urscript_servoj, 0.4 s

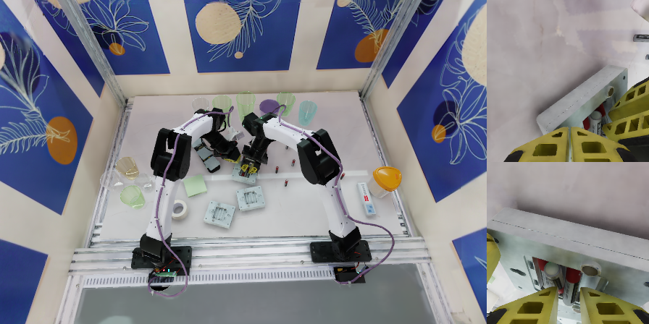R joints 34 132 105 -64 -27 47, 321 2 40, -27 36 -89, -26 -92 -30, 14. L joints -21 136 106 -64 42 13, 366 41 39, -29 -59 -75, -42 -63 66, 0. Camera -203 24 971, 52 -1 -86, -3 -100 -1
servoj([0.5904, 2.3016, 1.8348, -1.1204, -0.4633, 0.8131]) # right
rq_move(217) # right
servoj([-0.3698, 2.3774, 1.8506, -1.1155, 0.7285, 0.2304]) # left
rq_move(255) # left

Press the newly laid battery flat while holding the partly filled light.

servoj([0.6243, 2.2936, 1.9345, -1.2401, -0.3807, 0.8745]) # right
rq_move(219) # right
servoj([-0.3696, 2.3882, 1.8498, -1.1146, 0.7020, 0.2292]) # left
